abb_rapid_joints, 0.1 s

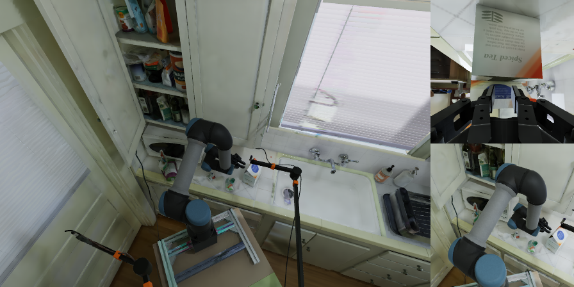R joints -225 -28 109 -184 -156 -105, 330 -461 158, -58 -71 -40, 78 -63 -1, 25. Camera -411 96 1433, 60 -27 -75, -41 -91 0
MoveAbsJ [-225.1,-28.2,108.7,-184.4,-156.0,-105.4], vmax, fine, tool0;
g_MoveTo 24.6;

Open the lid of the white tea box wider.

MoveAbsJ [-226.6,-27.1,107.7,-187.9,-155.5,-109.0], vmax, fine, tool0;
g_MoveTo 0.8;
